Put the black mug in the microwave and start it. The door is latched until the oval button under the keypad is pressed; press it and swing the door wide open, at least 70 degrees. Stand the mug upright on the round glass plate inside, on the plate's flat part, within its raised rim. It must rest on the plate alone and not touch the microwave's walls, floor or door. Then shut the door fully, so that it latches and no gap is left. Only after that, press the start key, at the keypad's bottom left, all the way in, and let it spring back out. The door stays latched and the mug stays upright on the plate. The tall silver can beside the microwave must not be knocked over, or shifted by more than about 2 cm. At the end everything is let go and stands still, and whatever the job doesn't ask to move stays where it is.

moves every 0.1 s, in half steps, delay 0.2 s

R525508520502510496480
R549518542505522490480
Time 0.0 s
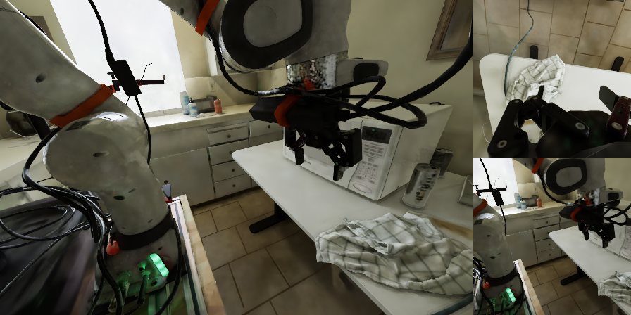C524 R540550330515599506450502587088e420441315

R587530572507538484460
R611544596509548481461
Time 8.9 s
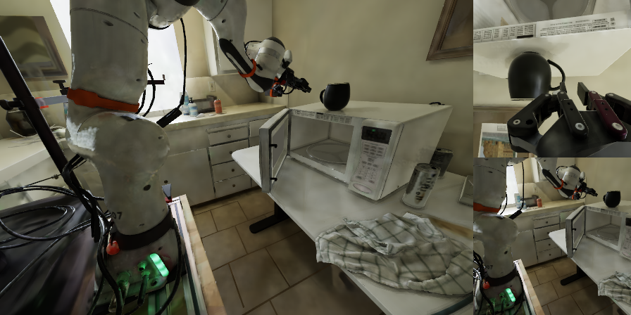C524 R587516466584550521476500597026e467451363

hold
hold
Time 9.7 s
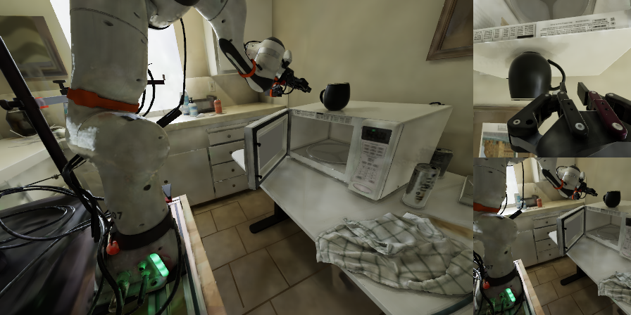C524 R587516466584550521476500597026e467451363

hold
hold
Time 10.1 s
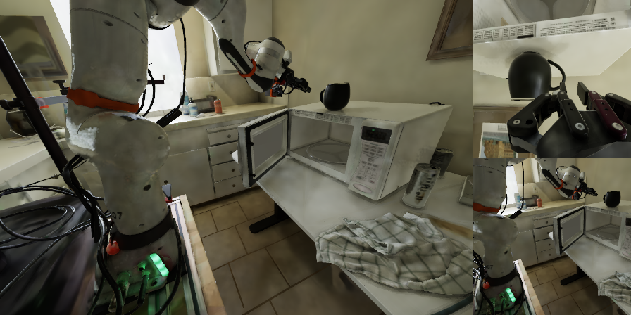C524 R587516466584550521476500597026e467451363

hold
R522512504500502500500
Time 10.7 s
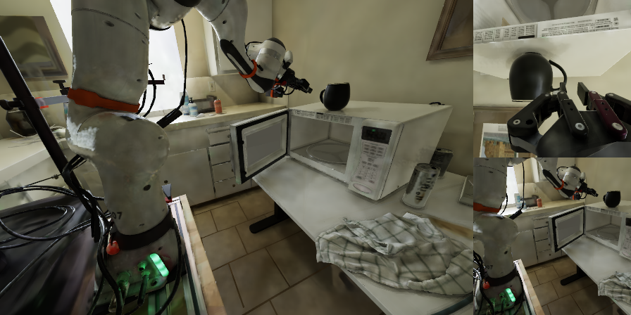C524 R591518465584550519478501598026e470453365

R558526524
R548516526
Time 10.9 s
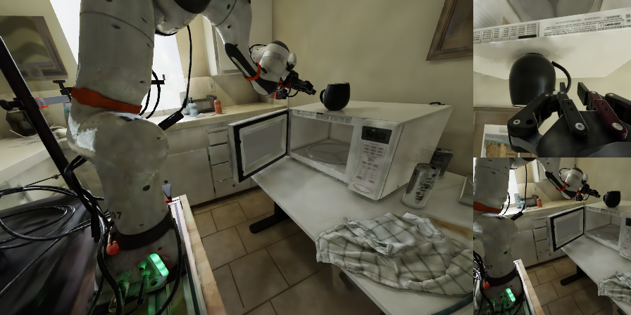C524 R595521466585550518479501598026e472455367

R542510525
R540508523
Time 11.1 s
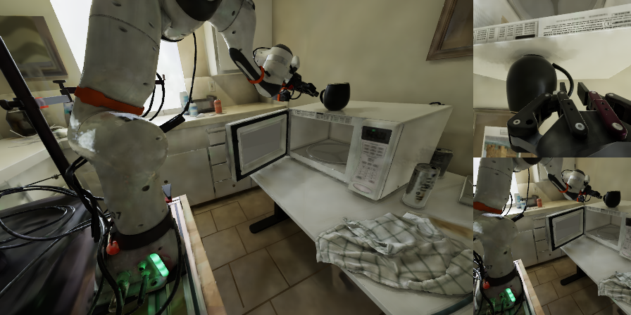C524 R598522466585550517480501598026e474458369

R540508523
R540510523
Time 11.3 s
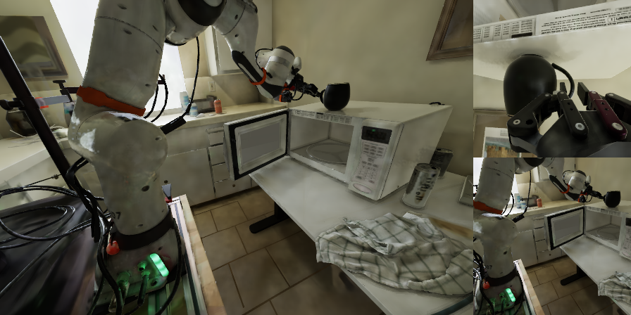C524 R600523467585549516481500598026e475460370

R540512523
R540512523
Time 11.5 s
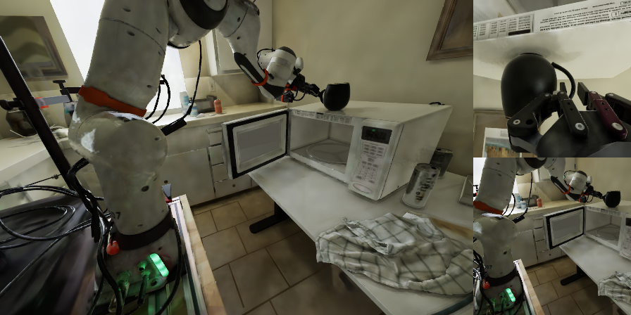C524 R603523468586549516482500598026e477462372

R538512525
R530510522
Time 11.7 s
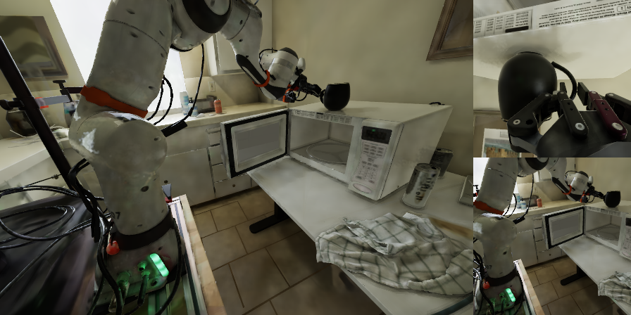C524 R605524468586549516482500598026e478463372

R520506522
R513504519
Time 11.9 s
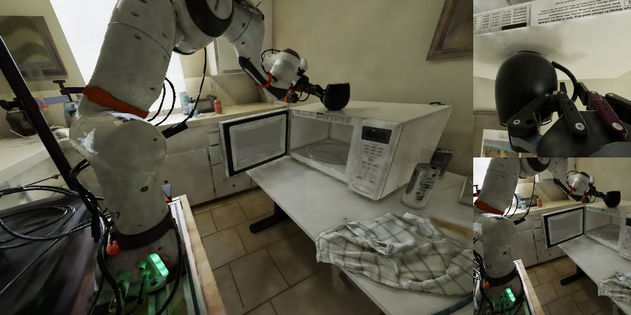C524 R607524469586549516482500598026e479465373

R509504515
R505502512500498504474
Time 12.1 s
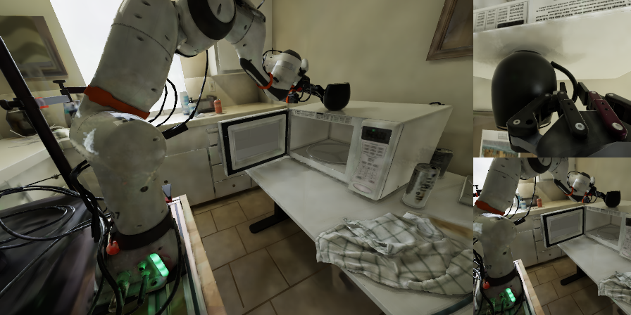C524 R608524469586549516482500598026e480465374

R505504512500498504474
R505504510500498504476
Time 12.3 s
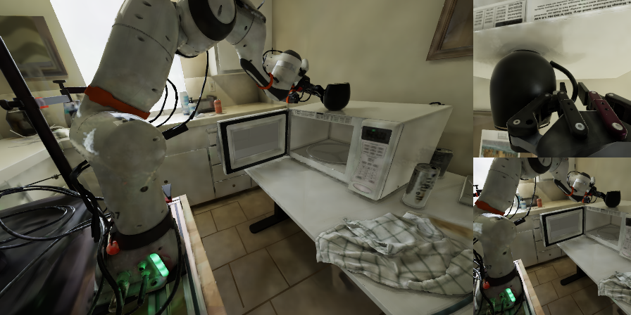C524 R608524470585549516481500598019e480466374

R504504506500498502487
R504500504500498500488
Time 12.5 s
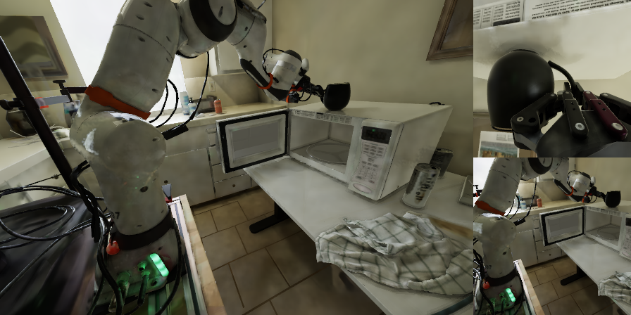C524 R608525471585550517481500598012e481466374

R502500502500500500488
R500500502500500500488
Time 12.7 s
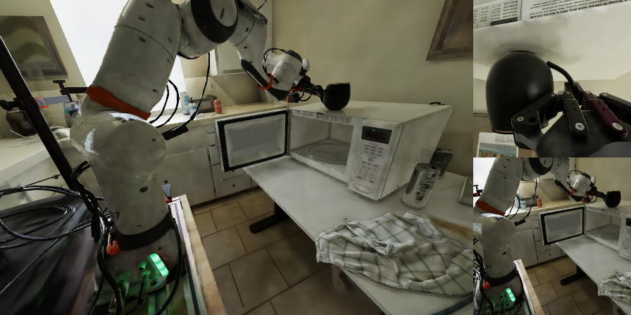C524 R609525471585550517481500598012e481467374

hold
hold
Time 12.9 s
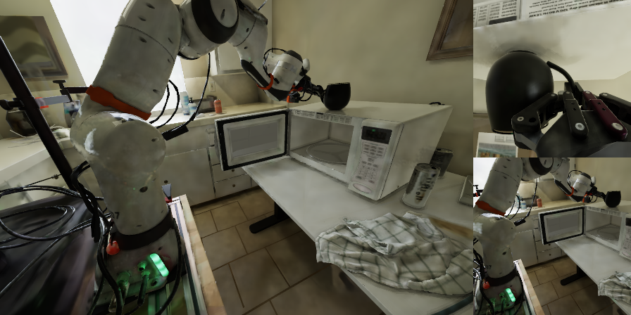C524 R609525471585550517481500598012e481467374

hold
hold
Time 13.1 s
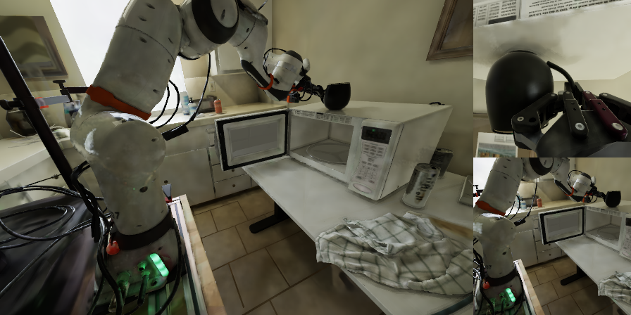C524 R609525471585551517481499598012e481467374

R496486500
R494470500
R480458497
R469446492
R471448486
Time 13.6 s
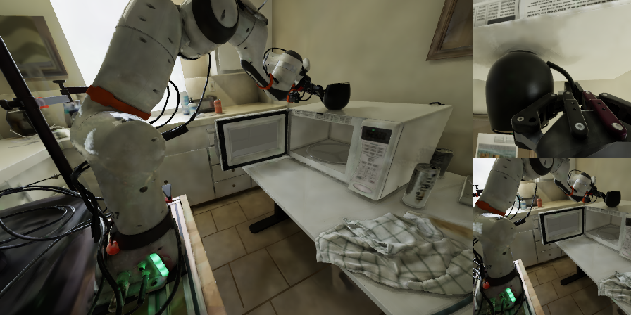C524 R608524472584551518480498598012e481467374

R475452480
R482464475
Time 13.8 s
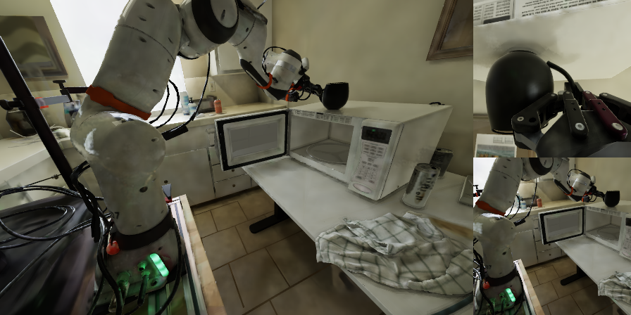C524 R607523473584551519479498598012e481466374

R484472475494504498490
R484474475494504498490
